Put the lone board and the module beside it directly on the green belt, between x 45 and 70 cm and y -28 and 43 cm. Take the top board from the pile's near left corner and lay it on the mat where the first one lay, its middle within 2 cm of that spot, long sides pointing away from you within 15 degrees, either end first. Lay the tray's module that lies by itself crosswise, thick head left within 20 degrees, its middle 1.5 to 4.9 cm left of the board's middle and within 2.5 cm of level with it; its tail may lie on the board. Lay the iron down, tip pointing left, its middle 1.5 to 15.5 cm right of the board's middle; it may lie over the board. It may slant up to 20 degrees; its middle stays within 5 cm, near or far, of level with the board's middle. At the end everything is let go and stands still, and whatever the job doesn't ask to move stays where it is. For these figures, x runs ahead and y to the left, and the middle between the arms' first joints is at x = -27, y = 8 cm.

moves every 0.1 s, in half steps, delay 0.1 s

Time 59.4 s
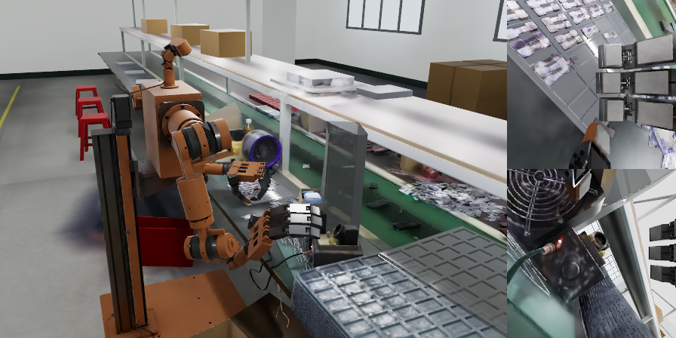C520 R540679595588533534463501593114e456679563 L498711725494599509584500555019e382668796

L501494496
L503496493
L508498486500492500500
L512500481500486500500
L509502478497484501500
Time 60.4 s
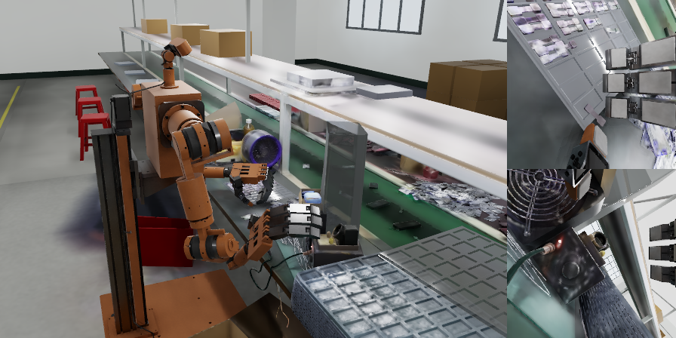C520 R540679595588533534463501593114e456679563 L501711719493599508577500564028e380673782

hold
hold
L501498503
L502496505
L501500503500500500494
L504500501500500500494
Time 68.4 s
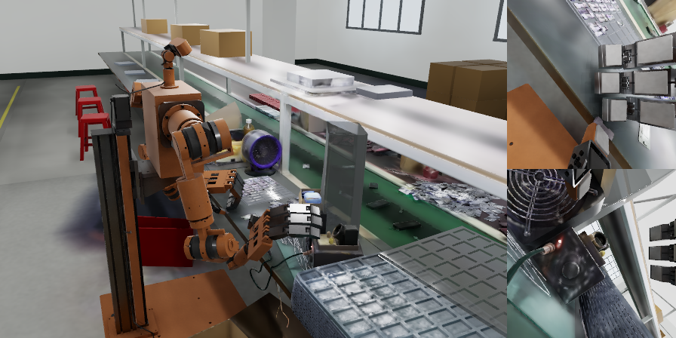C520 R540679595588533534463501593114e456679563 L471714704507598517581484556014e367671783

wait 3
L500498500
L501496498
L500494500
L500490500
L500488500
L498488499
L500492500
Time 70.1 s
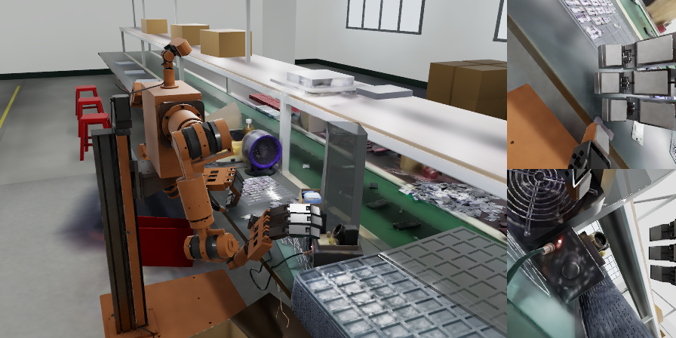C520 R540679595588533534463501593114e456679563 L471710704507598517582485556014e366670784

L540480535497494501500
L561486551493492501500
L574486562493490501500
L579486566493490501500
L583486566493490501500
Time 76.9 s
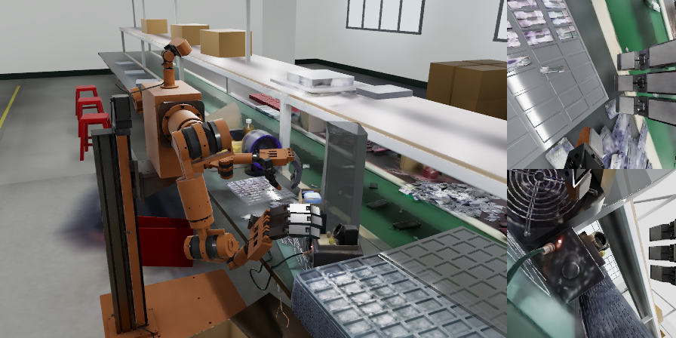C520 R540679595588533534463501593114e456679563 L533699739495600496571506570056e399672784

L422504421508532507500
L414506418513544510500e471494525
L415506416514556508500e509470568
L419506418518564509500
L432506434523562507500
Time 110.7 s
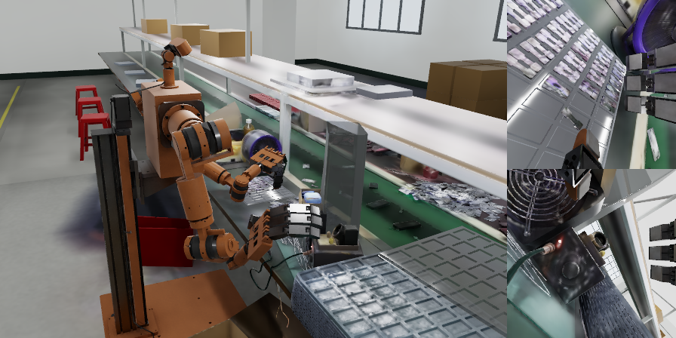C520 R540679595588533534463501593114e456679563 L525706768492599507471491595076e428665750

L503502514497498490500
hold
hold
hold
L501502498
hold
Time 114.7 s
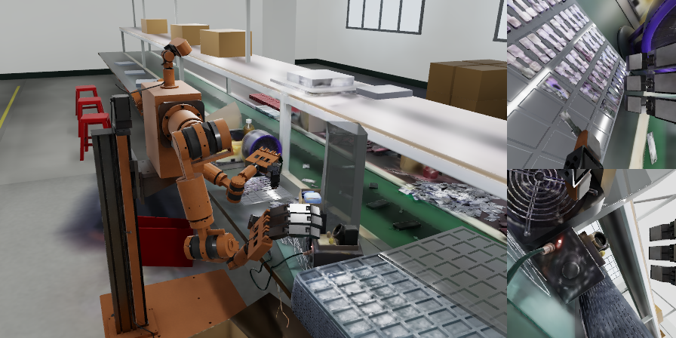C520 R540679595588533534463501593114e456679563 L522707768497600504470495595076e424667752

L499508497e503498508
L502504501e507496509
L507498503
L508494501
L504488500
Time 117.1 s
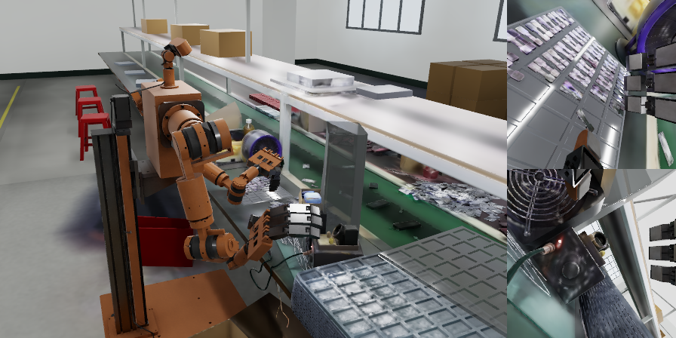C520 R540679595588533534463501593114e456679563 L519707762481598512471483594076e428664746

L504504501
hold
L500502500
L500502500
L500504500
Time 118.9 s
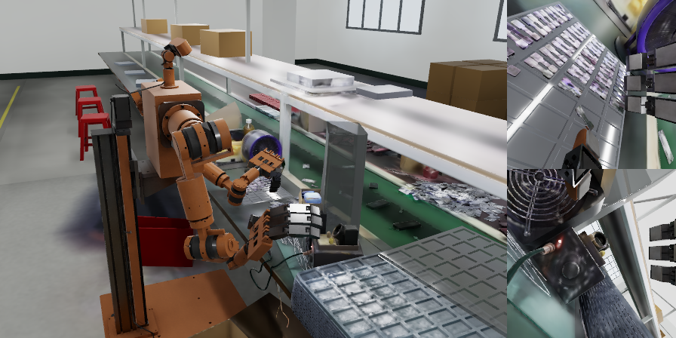C520 R540679595588533534463501593114e456679563 L521708762482598513471482594076e429663745

L511500504
L511500504
L509500504
L509500504
L507500503
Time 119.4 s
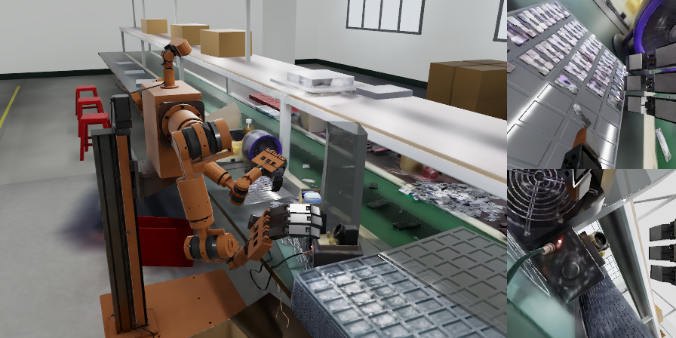C520 R540679595588533534463501593114e456679563 L523708763482597513471482594076e431662745

L506500502
hold
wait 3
L502500501
L504500501
L506500502
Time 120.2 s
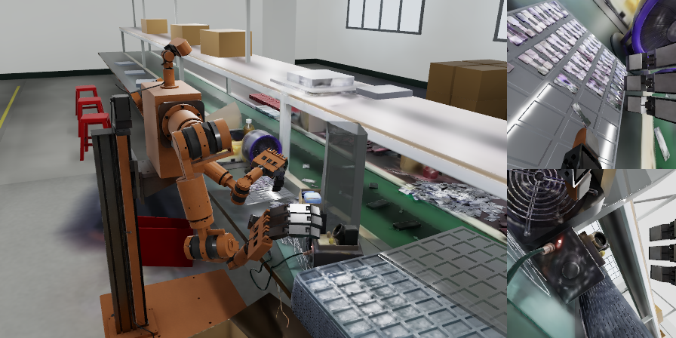C520 R540679595588533534463501593114e456679563 L525708764482597513471482594076e432661745

L506500502
L502498501
L500494500
L498488499500500500460
L496480499498502499460
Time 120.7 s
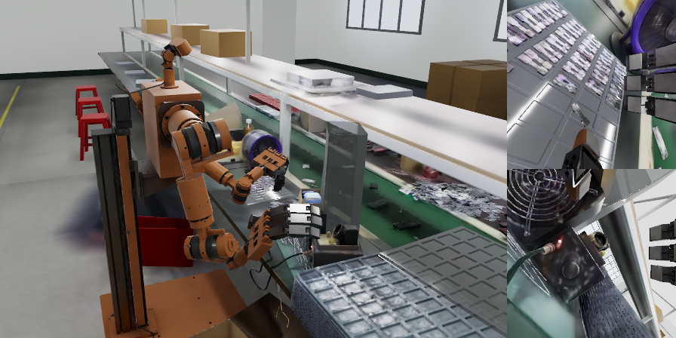C520 R540679595588533534463501593114e456679563 L525707764482598512471483594053e431661746

L489488491491512494496
L483498489487520490493
L481510488485520490500
L485516490484518491500
L486518492487516495500
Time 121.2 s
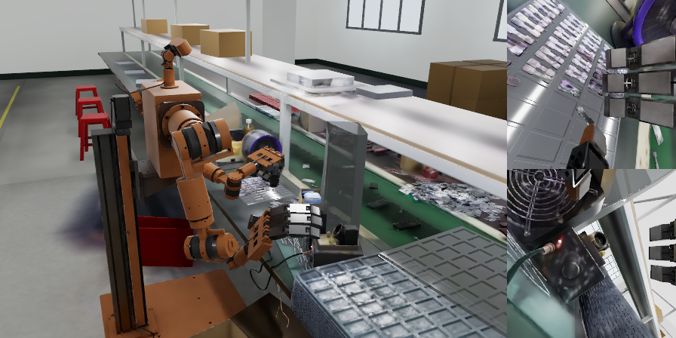C520 R540679595588533534463501593114e456679563 L522705762490599504483495598029e422668756

L488516493491514494500
L493508497494508498500
L497502501
hold
hold
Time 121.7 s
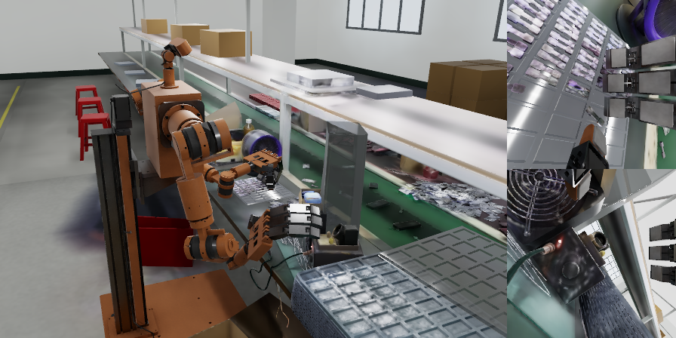C520 R540679595588533534463501593114e456679563 L520708760493600498491502600029e416671763

hold
L501502498
L501504498
hold
L503502499
L503502497
hold
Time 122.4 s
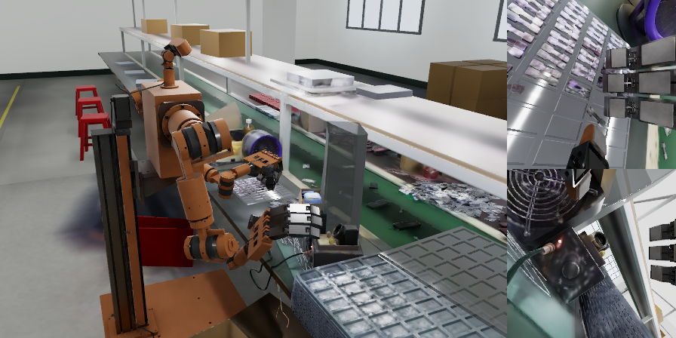C520 R540679595588533534463501593114e456679563 L520709760492600498491501600029e416671762

L503502499
L502504501
L502504501
L503504499
L502504501
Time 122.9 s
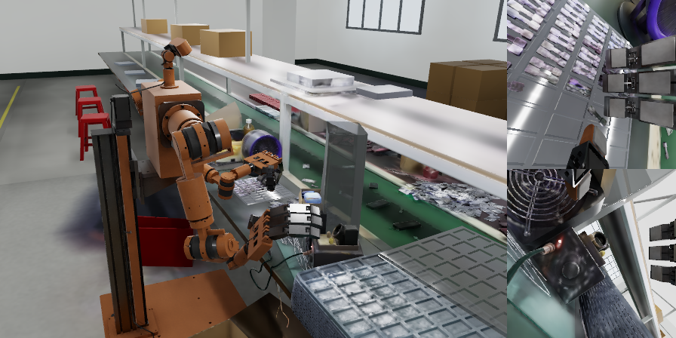C520 R540679595588533534463501593114e456679563 L521710760492600498491501600029e417671762

L504504501
L504504500
L502502501
L502502501
L504504501
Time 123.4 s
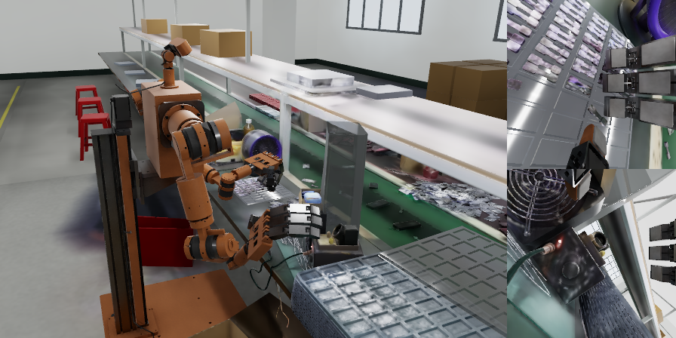C520 R540679595588533534463501593114e456679563 L521710760492600498491501600029e417670762

L500500500
L500500500
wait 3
L503500499
L505500498
L506500496
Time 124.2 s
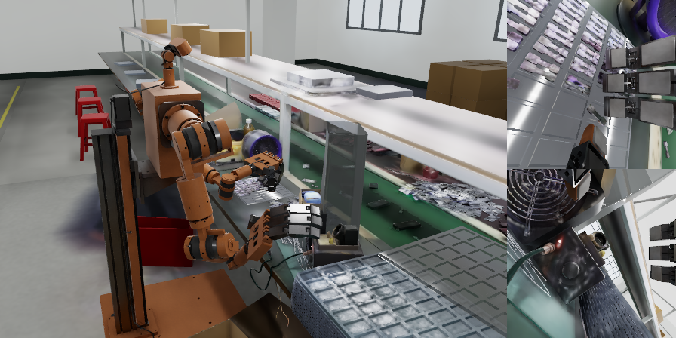C520 R540679595588533534463501593114e456679563 L522711760492600499491501600029e417670762

L505500493
L503498493
L503498493
L500498494
L500498494
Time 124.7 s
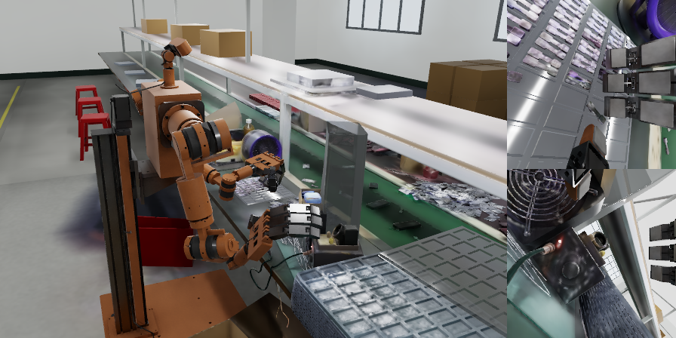C520 R540679595588533534463501593114e456679563 L523710758492600498492501600029e418670760

L501500498
L500500504
L501500507
L503500508
L502500505
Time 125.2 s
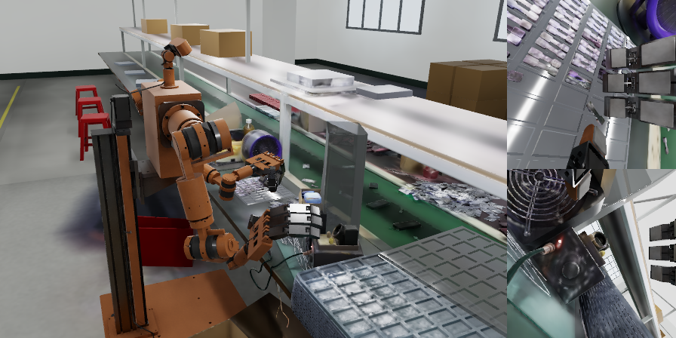C520 R540679595588533534463501593114e456679563 L523710759492600498492501600029e418670760

hold
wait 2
L503500499506502500500
L504502500513504501500
L504504500515506500500
L504502500515506500500
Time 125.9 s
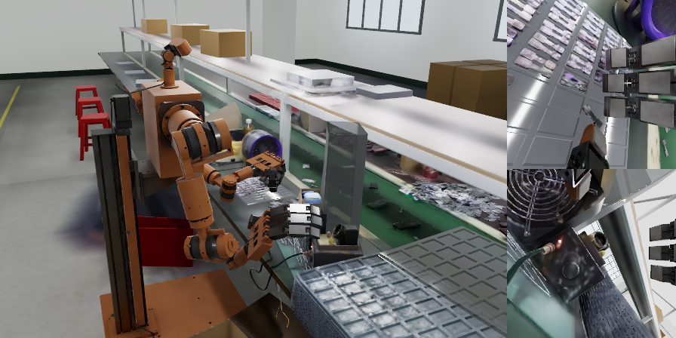C520 R540679595588533534463501593114e456679563 L523711760492600504493495600029e419670760

L504502501508502501500
L504502501
L503500503
L502500505
L500502504
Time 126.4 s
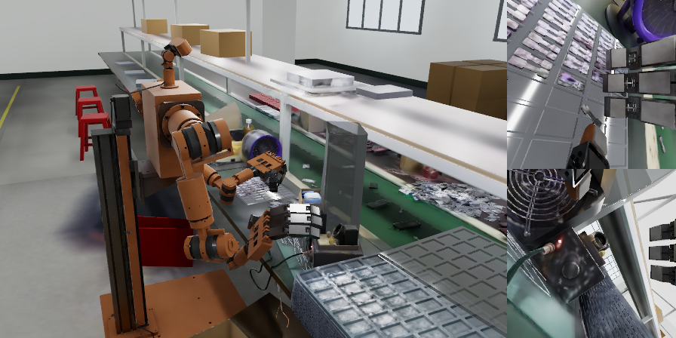C520 R540679595588533534463501593114e456679563 L524711760492599510495489599029e420669760

L500502506
L500500504
hold
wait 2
L502500501500500500493
L503500503500500500493
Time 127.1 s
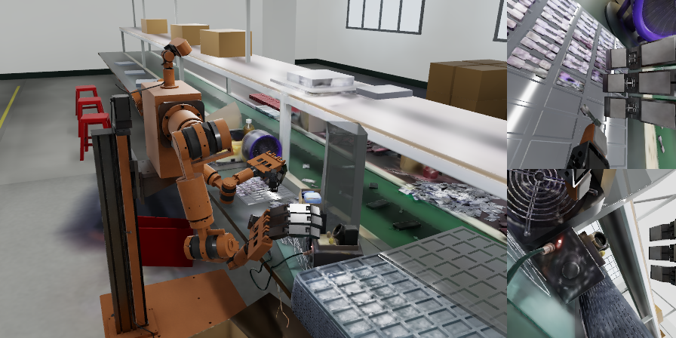C520 R540679595588533534463501593114e456679563 L525711761492599509495490599025e420669761

L503502503
L505502504
L504502501496500500500
L503504499489500500500
L499506502487500499500
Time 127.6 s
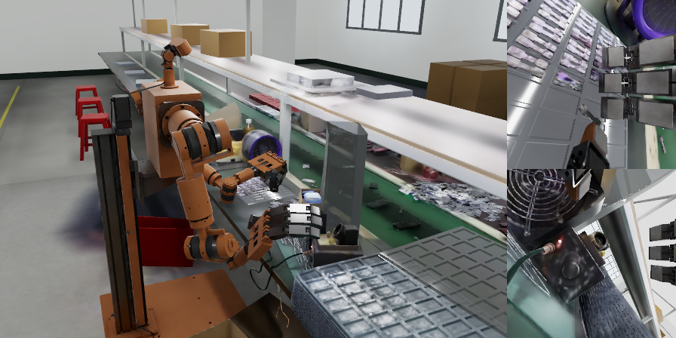C520 R540679595588533534463501593114e456679563 L525711761492599507495492600022e420669762

L499506502490500498500
L500506500494500500492
L500502500497500501492
hold
hold
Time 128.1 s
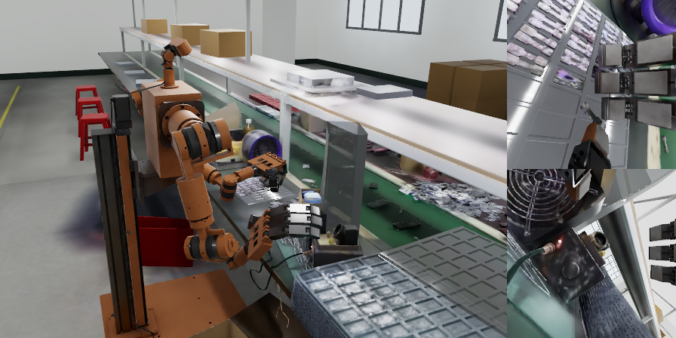C520 R540679595588533534463501593114e456679563 L526712761493600501495499600013e419670763

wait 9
L500498500
L501496498
L501492498
L500490500
L500488500
L500486500
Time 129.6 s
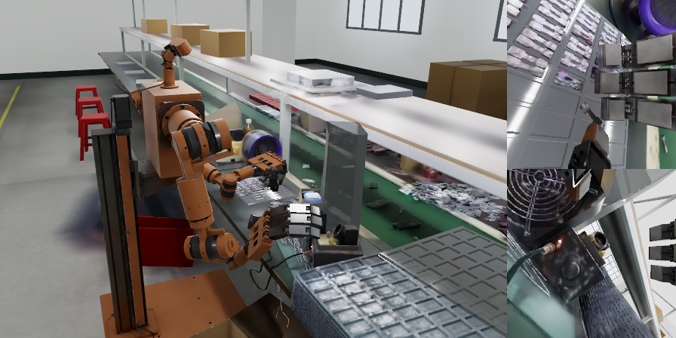C520 R540679595588533534463501593114e456679563 L525711761492600501496499600013e419670763

L500488500
L502490501
L502496501
hold
hold
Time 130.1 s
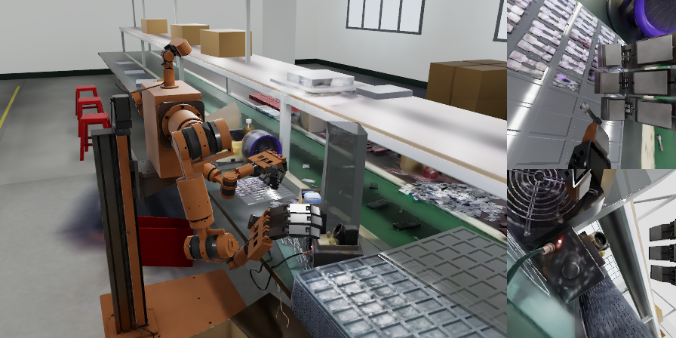C520 R540679595588533534463501593114e456679563 L525709761492600501495499600013e418669766

hold
L496498494501514503500
L493496486501528507500
L484498476502550516500
L477498465504570521500
L474498464508580523500
L474496462513584522500
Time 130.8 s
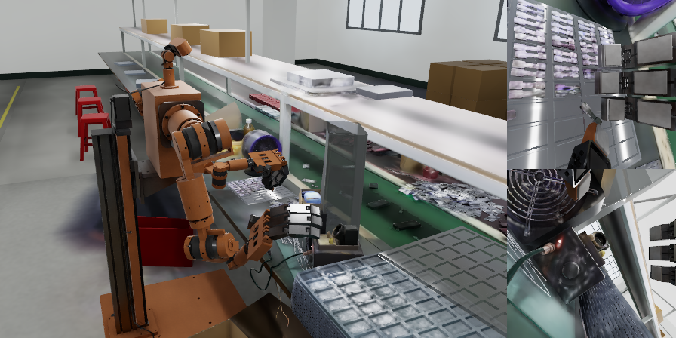C520 R540679595588533534463501593114e456679563 L522708755482598510538498592013e411666787

L475494460516584519500e483432618
L473494459519584516500e494428595
L468496451519580512500
L467494448518574509500
L466494441514566503500
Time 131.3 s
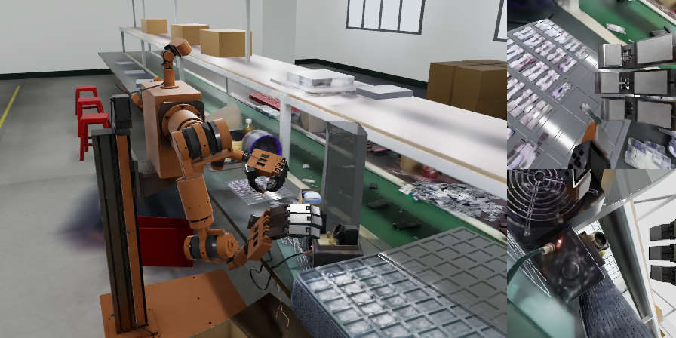C520 R540679595588533534463501593114e456679563 L514706742486591540593497538013e409650814

L462494435511560500500e499500502
L461502441506542500500
L472500452501526498500
L478500463498516499500
L482500471497510501500e503502497
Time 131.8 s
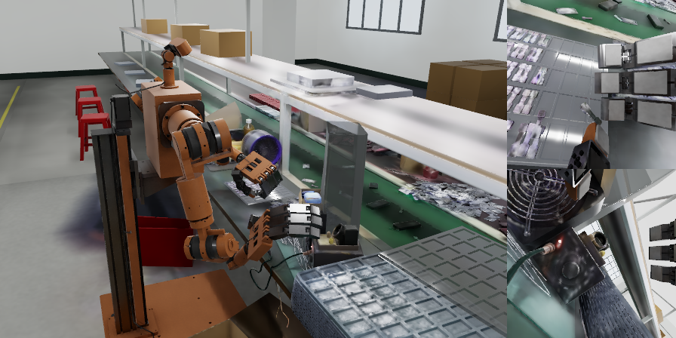C520 R540679595588533534463501593114e456679563 L505706728504588548600497497013e409649815

L476500458496520500500e500510489
L467500442493528501500
L456504428490542503500
L456504426488552504500
L458504429485560505500
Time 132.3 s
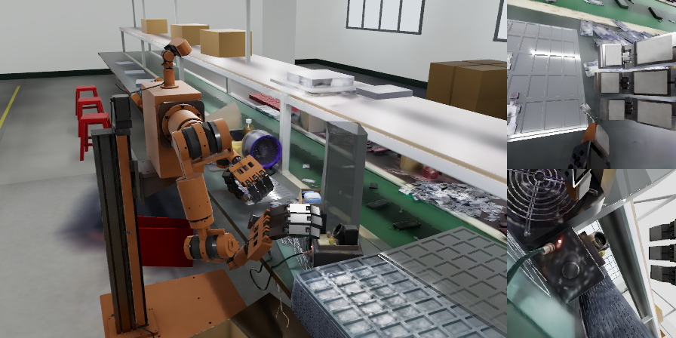C520 R540679595588533534463501593114e456679563 L496707713516590540595496469013e411653809

L460504432484566507500
L464502434485572509500
L465502436487576512500
L472500446489566511500
L474502453492554510500
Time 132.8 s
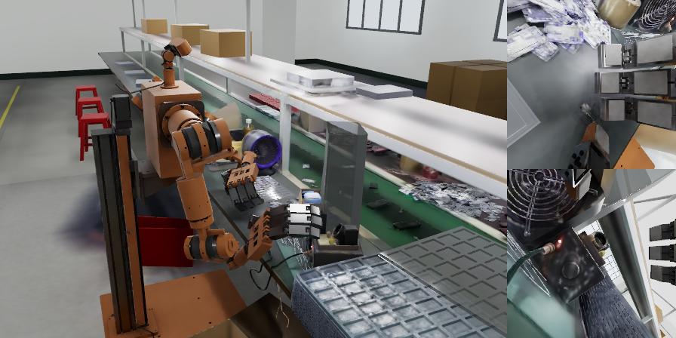C520 R540679595588533534463501593114e456679563 L487708697526596513559495419013e433652792

L486510471495532507500
L493516484499514504500
L497514497
L498508499
hold
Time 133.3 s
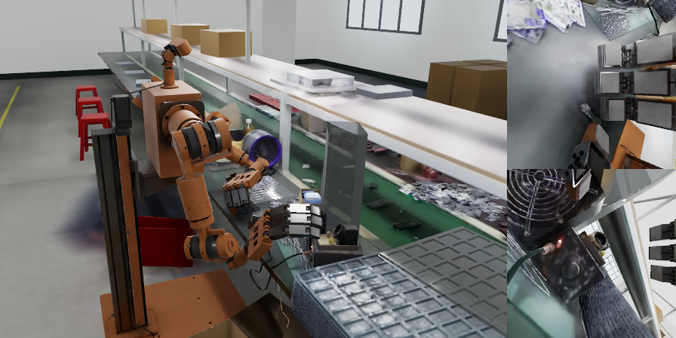C520 R540679595588533534463501593114e456679563 L485712692524597505541495409013e446648774

hold
hold
hold
L500500500500500500509
L500500500500500500509
hold
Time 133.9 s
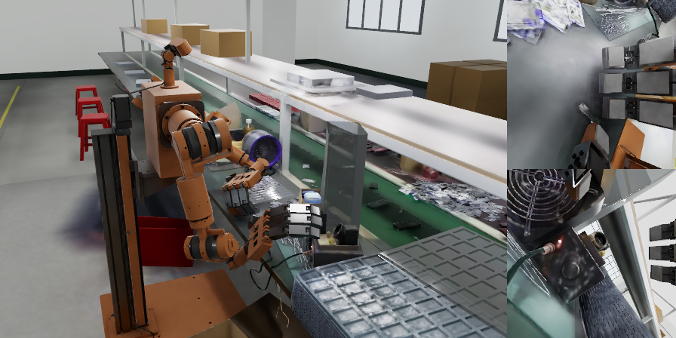C520 R540679595588533534463501593114e456679563 L485712692524597505541495409021e446648774

hold
hold
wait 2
L500500500500500500508
L500498500500500500508
L500496500
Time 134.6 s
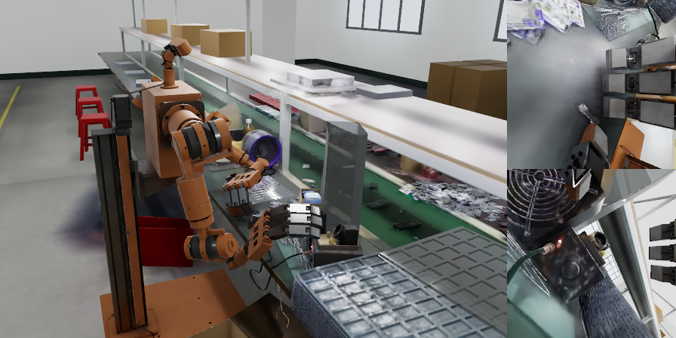C520 R540679595588533534463501593114e456679563 L485711692524597505541495409028e446648774

L500494500
L500486500500500500506
L500478500500500500507
L500486500
hold
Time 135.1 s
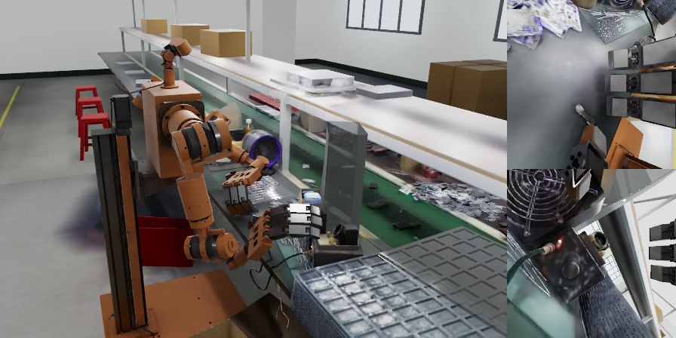C520 R540679595588533534463501593114e456679563 L484708691524597505541494409035e445648776

hold
hold
hold
L502492501498496499540
L503484499497490501540
L510490496496464505516
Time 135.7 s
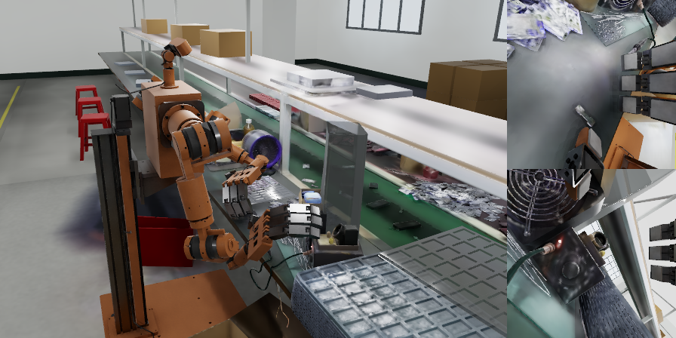C520 R540679595588533534463501593114e456679563 L485707691524597505542494410071e442649779

L519496490493438506505
L521502491489420506500
L521504491486410507500
L518504492487412506500
L516504492488420504500
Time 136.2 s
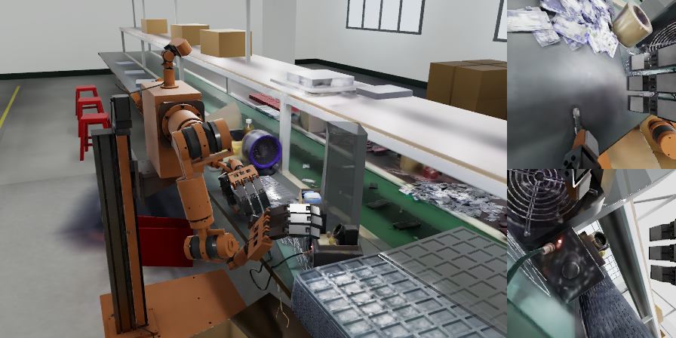C520 R540679595588533534463501593114e456679563 L490706688515598509589490455081e413664792

L505510493492450503500
L497518497494476504500
L499510497497490501500
hold
hold
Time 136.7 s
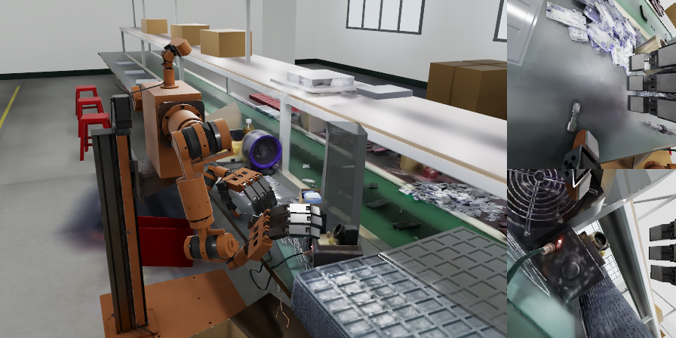C520 R540679595588533534463501593114e456679563 L492708687511599508599490487081e391673782

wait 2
L502500501
L502502501
L503504499
L503504499
L502504501
hold
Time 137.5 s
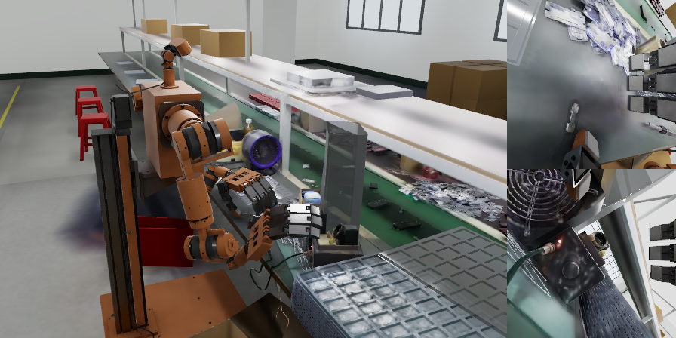C520 R540679595588533534463501593114e456679563 L492708687511599508599490488081e391673782

L500504500
L500504500
L500504500
L500504500
L500504500
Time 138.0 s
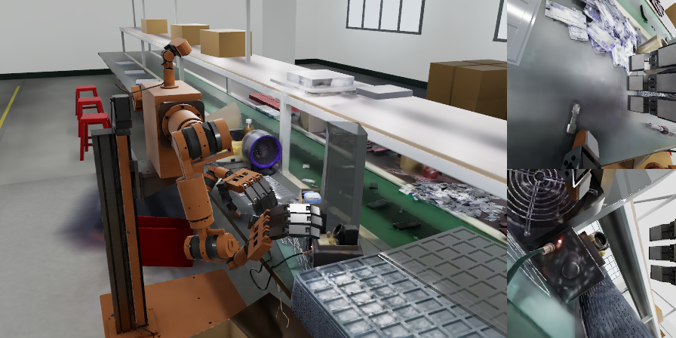C520 R540679595588533534463501593114e456679563 L492709687511599508599490488081e391674781

L500504500
L502504501
L500500500
hold
hold
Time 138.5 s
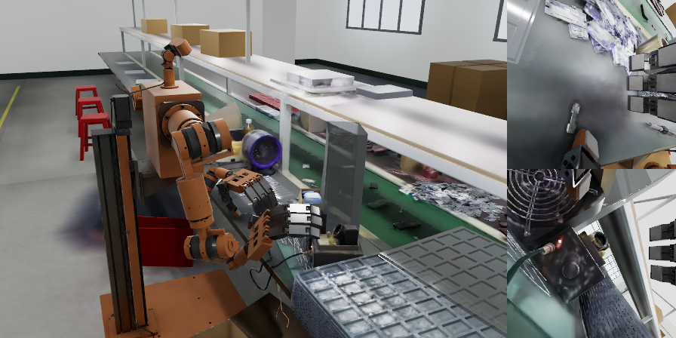C520 R540679595588533534463501593114e456679563 L492709687511599507599490488081e392673782

hold
L504500506
L506498511
L501498513500518500500
L498500516500536500500
L503498519501538498500
L505496515501536498500
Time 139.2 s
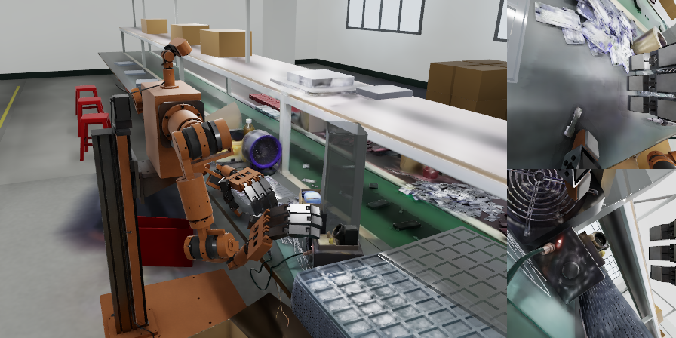C520 R540679595588533534463501593114e456679563 L493709690512599506595490472081e401670787

L504496510500538500500
L506498511500542500500
L507496509499532497500
L506494507499522497500
L501498503500512500500
